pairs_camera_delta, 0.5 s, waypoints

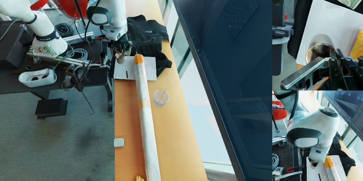R -84 -234 824, 3 50 86, 95 -27 13, 8. Camera 763, 0 -45 -89

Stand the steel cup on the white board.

position x=+18 y=-3 z=+32 rotation rx=-0.5 ry=-1.3 rz=-1.1 grip=-8
